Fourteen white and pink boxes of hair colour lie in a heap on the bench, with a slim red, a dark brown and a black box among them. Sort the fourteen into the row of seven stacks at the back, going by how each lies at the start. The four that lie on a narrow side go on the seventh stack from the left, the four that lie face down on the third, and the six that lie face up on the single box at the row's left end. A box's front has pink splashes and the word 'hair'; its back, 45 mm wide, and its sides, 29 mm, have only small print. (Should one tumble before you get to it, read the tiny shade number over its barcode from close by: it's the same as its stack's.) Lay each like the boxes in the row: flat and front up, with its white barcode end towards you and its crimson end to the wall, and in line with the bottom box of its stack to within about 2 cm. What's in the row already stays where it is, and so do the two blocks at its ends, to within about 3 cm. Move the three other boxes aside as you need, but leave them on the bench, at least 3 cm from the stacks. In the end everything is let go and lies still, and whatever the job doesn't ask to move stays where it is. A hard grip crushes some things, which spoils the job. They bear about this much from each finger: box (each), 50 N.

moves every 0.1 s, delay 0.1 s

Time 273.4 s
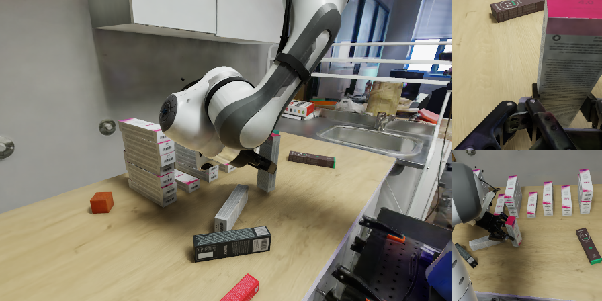C520 R530570406566554552562500422045e575453358

R503500496
R502502497
R500503497
R499503498
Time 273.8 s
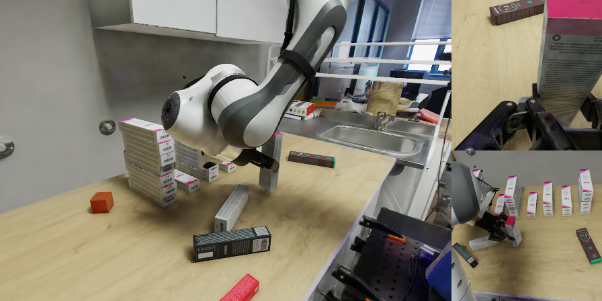C520 R532569405566554553562500422045e576452357

R498502499
R498502500
R498502500
R498502500
R498502500
R498502501
R498502501
R498502501
R498501501
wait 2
R499504501501500499490
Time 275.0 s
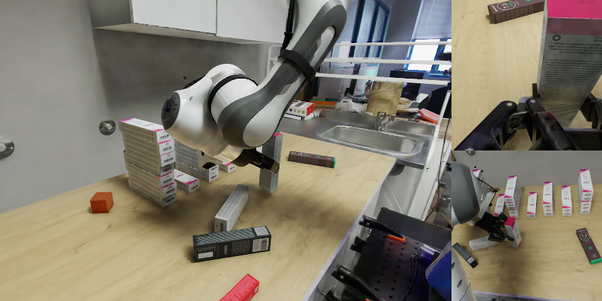C520 R532569405566554552562500422045e576452357

R499507501
R499510501502500498490
R498512502
R498513502
R497512503503500499490
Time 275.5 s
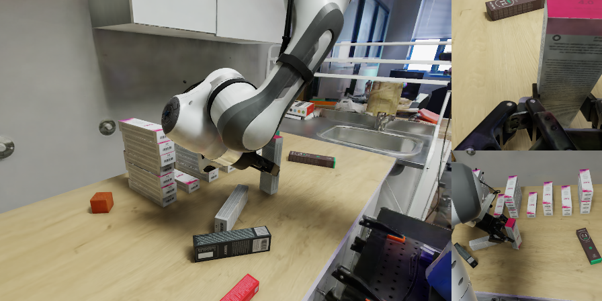C520 R532572404567554551562499421045e574453358

R497509504503499499490
R496506505503499499490
R496503505503498500490
R496501506503498500490
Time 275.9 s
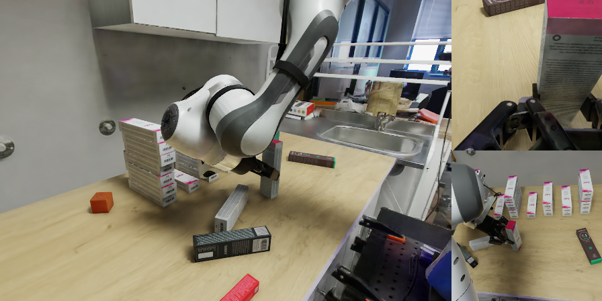C520 R532574404567554550561498421045e573455359

R497501506503498500520
R497501506503498500520
R497501505503499500520
R498501503502499500514
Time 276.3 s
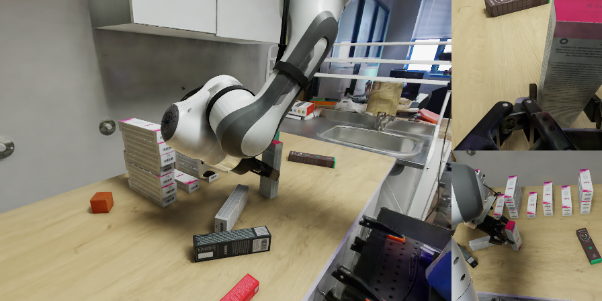C520 R532574405567553552562499421055e573455359

R499501501501500500505
hold
hold
hold
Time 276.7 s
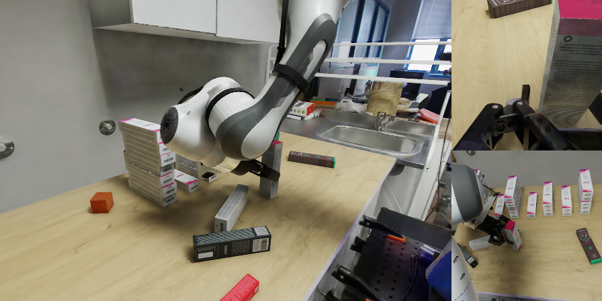C520 R531574405567553553562500422065e572455359

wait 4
R498492498500500499523
R496485495500500499523
R494474494500500500520
R494464492499500501511
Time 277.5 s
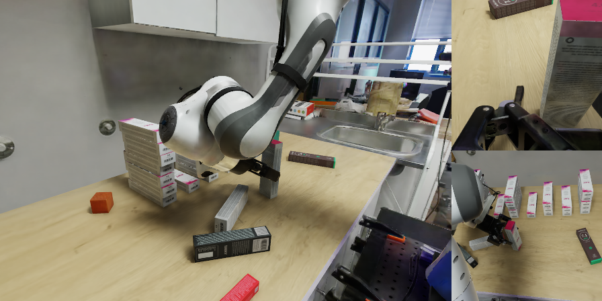C520 R530573405566553553562501422081e573455358

R498464492491500509500
R502467491484500517500
R507472494475500528500
R515475497469499535500
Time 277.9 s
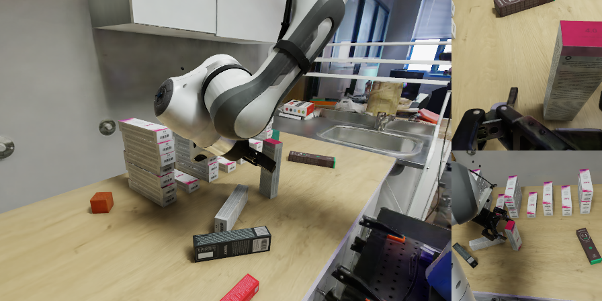C520 R525567404561563549562501421088e579450355

R521477500467499540500
R524478500468499542500
R525482500470499541500
R523486498472498540500
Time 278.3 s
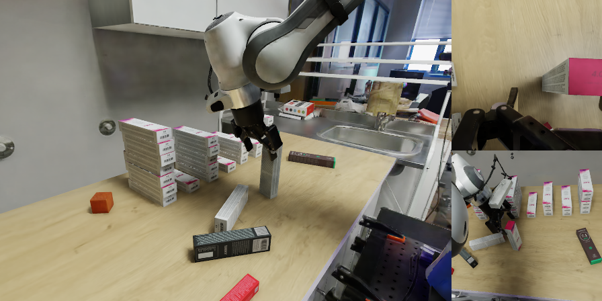C520 R526561405530593519561497420088e599439346

R519492497474498539500
R515495497475499538500
R512499497474499539500
R509502498473500540500
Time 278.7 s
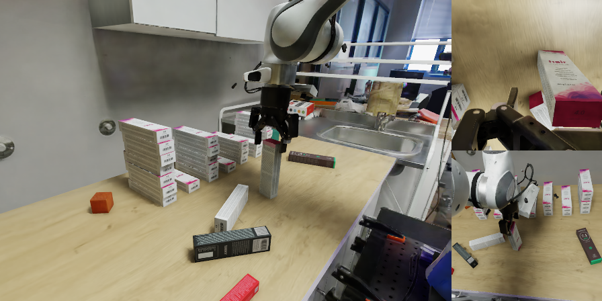C520 R530558406491599488561496421088e611437340

R506504497472500541500
R503506495470499542500
R498507496469499543500
R495508500469499544500
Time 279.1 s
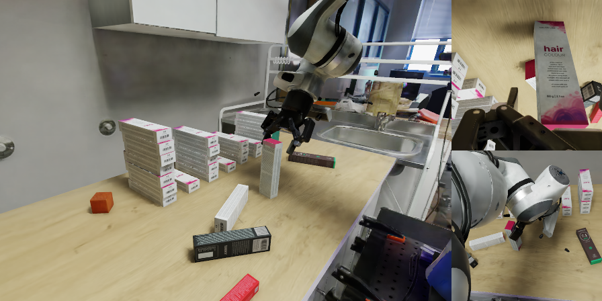C520 R533559404453579460562497421088e612437346

R492508505469500544500
R491509508469501544500
R490510509472501539500
R489510509475501536500
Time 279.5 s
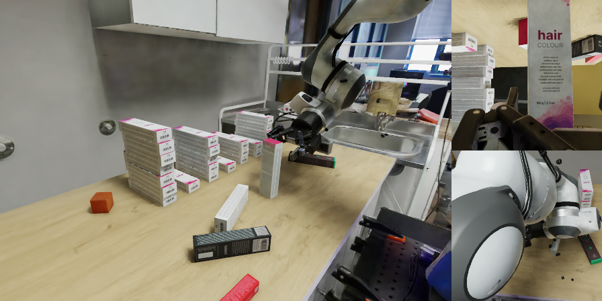C520 R533559402429536440563497422088e604444366

R489508508482501527500
R488504507487501521500
R489499506494501514500
R491494507497501509500
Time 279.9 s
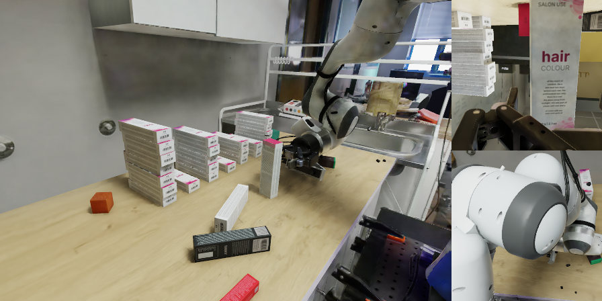C520 R531564402423506436564496423088e597457385

R494491507500501506500
R496489507500502505500
R497490506500502504500
R498491505500503504500
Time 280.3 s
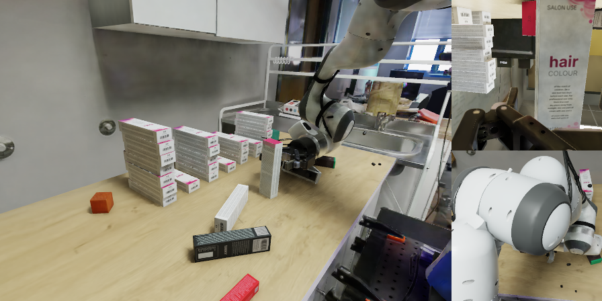C520 R530564402424502435565497424088e596460388

R499493504500503503500
R500495503500502502500
R500496501
R499498499
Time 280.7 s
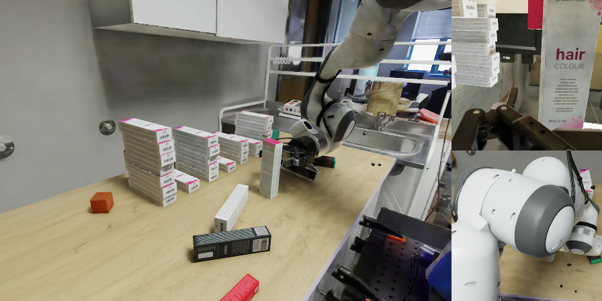C520 R530562404422500437563499422088e598460388

R499499498
R499499498
R500499498
hold
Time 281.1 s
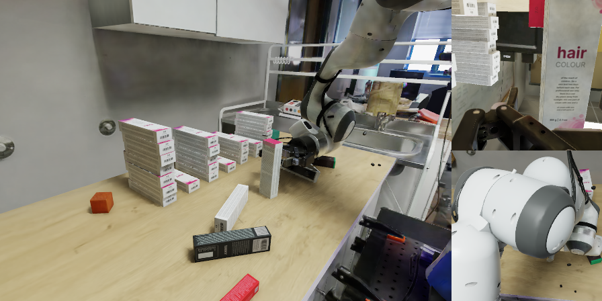C520 R529562404422499437563499422088e598460388

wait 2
R501501498
R501501498
R501501498
R500501499
hold
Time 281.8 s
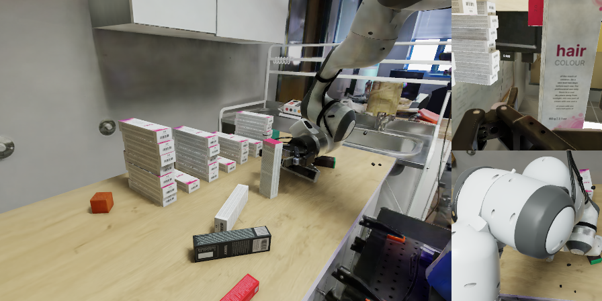C520 R530562403422499437563499422088e598460388

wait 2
R500502498501504500500
R501501496501507500500
R501500495501507500500
R501499496501505500500
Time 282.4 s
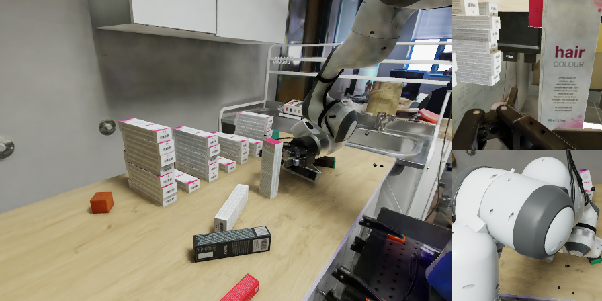C520 R530562403420500439561499420088e598459387

R500499498501503500460
R499499500501502500460
R498500501501501500460
R499500501501501500460
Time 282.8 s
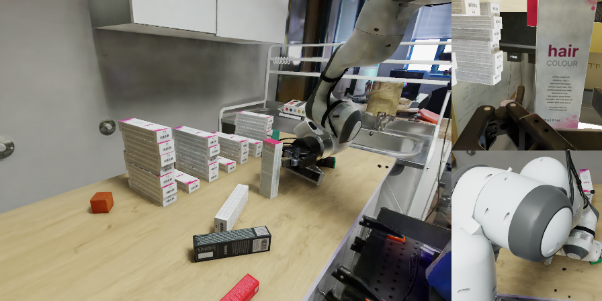C520 R530562402419500442558499419071e599457386

R499501501501500500460
R499501500500500500460
R499501500500500500460
R499501500500500500460
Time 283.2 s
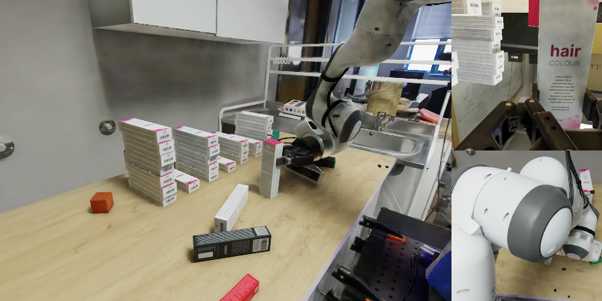C520 R530562402418500442558499418046e599457385

R499501500500500500460
R499501500500500500460
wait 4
R500494500
R500488500
R492473505500502497490
R485460510500504493490e515471466
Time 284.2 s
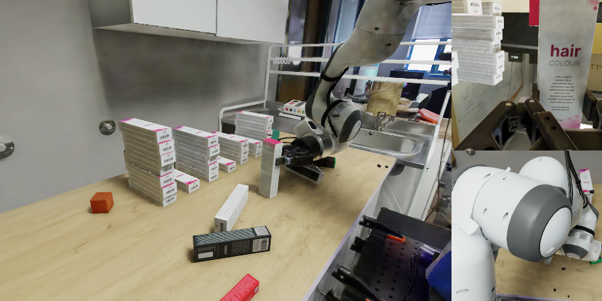C520 R529561402418500443557500418046e599456384

R470454519499511480490
R459452525498518469490
R451454527497524460490
R449456524497527456490
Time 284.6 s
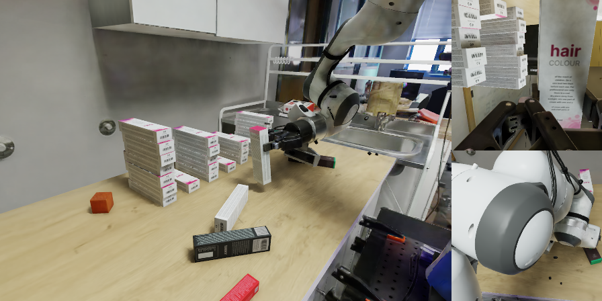C520 R520554411414517453546489412046e602448372

R450461522497528455490
R452466523497529456490
R458476523496526460490
R461482528497524463490
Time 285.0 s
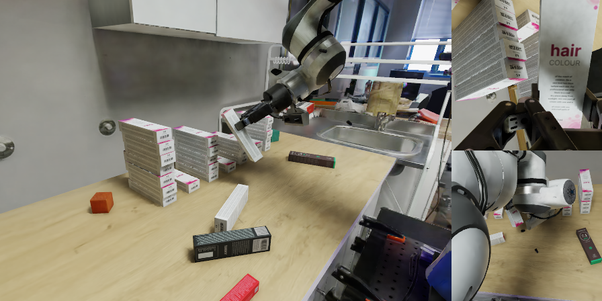C520 R504543417421556476512475404046e607439351

R462488533497523466490
R463492534497521469490
R470498529497516478490
R467500531498516477490
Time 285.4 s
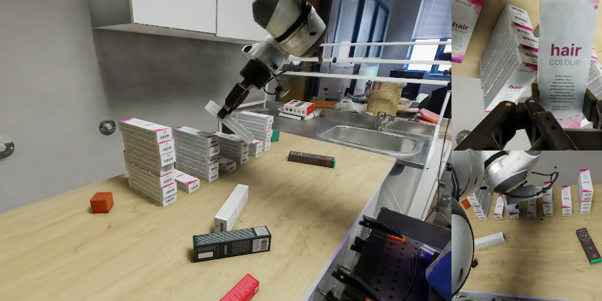C520 R495537422441580490482475405046e605438347

R465502533498517474490
R460502536497520469490
R454501536497522466490
R455504539497521467490
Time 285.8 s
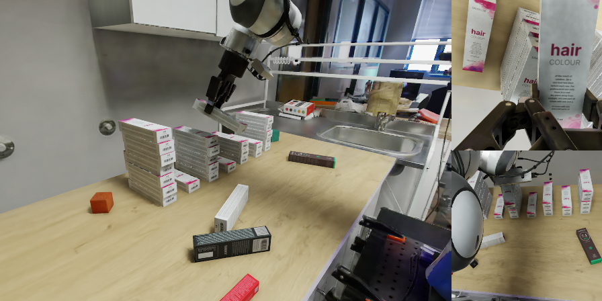C520 R487536427461592497462481410046e597442353

R457508543498520469490
R460518545498518473490
R463526546499515477490
R472531539500511483490
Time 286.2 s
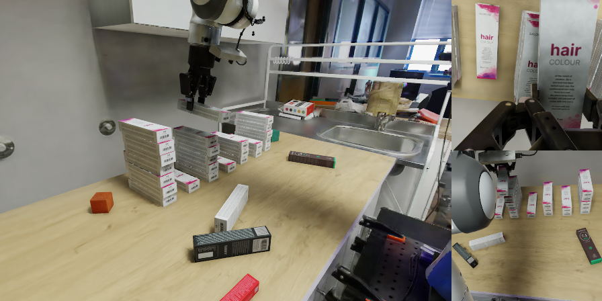C520 R475535433487599499444491418046e581452363

R481532533501508487490
R492523525501506491490
R500513519502504493490
R504504516502504494490
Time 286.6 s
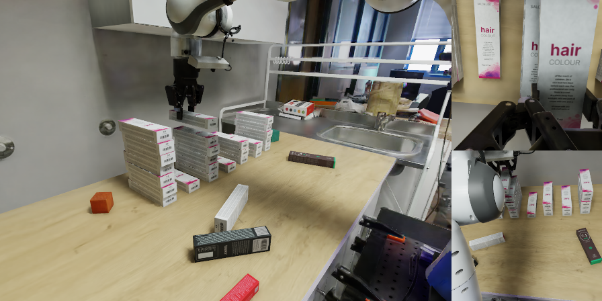C520 R468544438495600498439495421046e569463369

R507501513502503495490
R508501512501503495490
R509503511501503495490
R506504510501503495490
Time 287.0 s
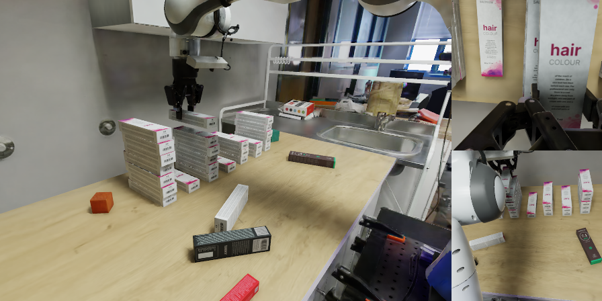C520 R468543440497600499438497422046e568465370

R503503508501502497490
R500502505
R499500502
hold
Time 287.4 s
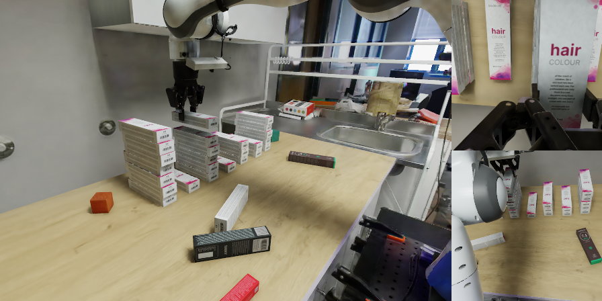C520 R469545442500600500436500423046e566467371

R500498499
R501498499
hold
R501500499
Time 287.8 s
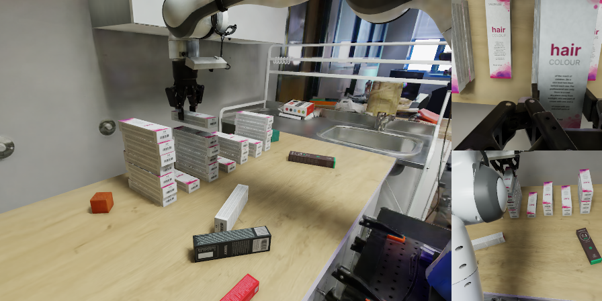C520 R469544442500600500436500423046e566468371

R501500499
R501500499
R501500499
R501500499
R501500499
R501500499
R501500499
R501500498
R501500498
R501500498
R501505499
R500509499
R500514500
R498517501
R497518502
R495518503
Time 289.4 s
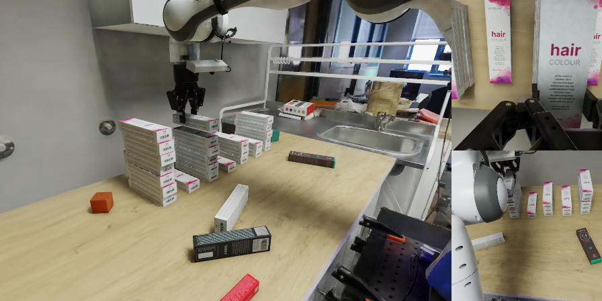C520 R470547441501600499436500423046e566468371

R495515503
R495512503
R494508503
R494506504
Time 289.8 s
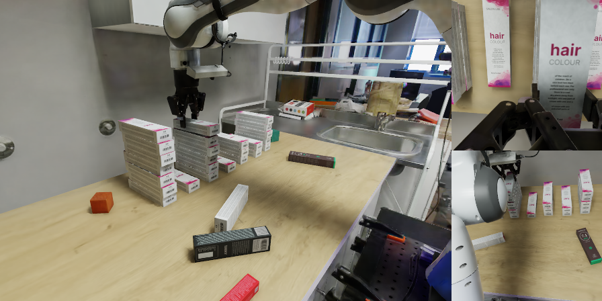C520 R470550441502600499436500423046e566468371

R494504504501500502519
R494504504501500502519
R494504504501500502519
R494504504501500502513
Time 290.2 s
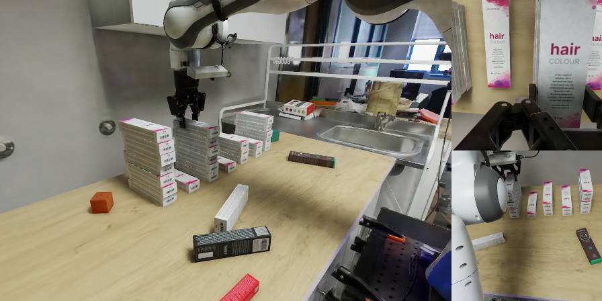C520 R470551441502600499436500423056e566468371

R495504503
R497504502
R498503501
hold
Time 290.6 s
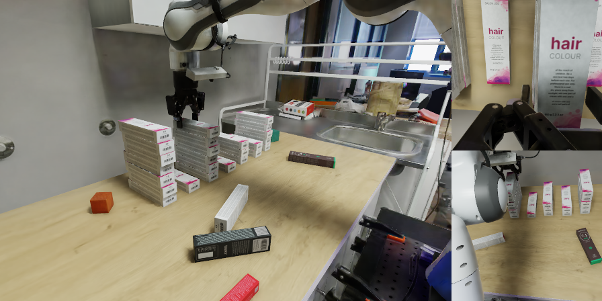C520 R469551442500600500436500423065e565468372

hold
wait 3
R500493500
R500486499
R501470497
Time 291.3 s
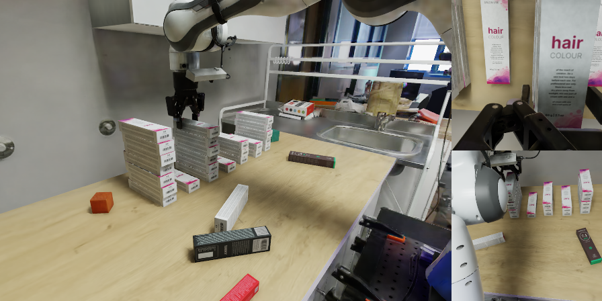C520 R469552442500600500436500423065e565468372

R502455494499501500500
R513450475500507499500
R522452458501513499500
R533470438503524499500
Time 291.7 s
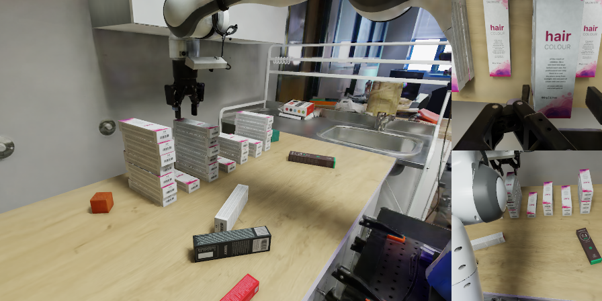C520 R468542442498600501434500425065e567465370

R543487423503531499500
R552506414505538500495
R559518410506542500495
R565527410508544500494
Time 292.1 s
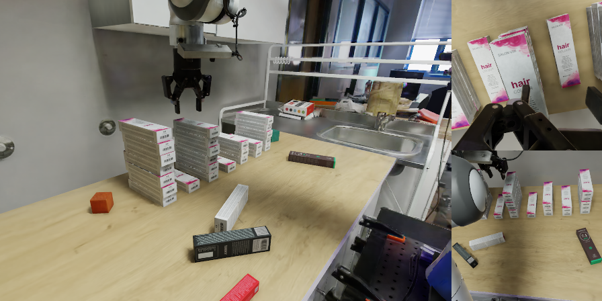C520 R474537423498600504414500449062e576452358

R566531411509544500500
R565535414509544500500
R562537418509544501500
R556541427509541502500
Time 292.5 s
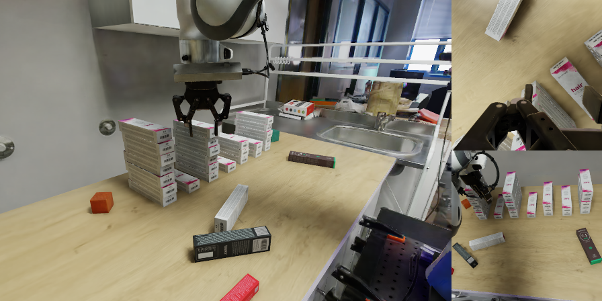C520 R488547397502599510400503492059e590442346

R549544435509539502500
R540546451508530502500
R532546465506522501500
R523537482505513501500
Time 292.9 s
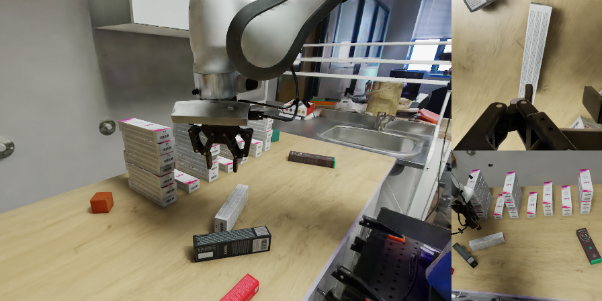C520 R500561378506599515404502529059e596439341

R515528493504507501500
R508515499503503501500
R504507500
R502502502
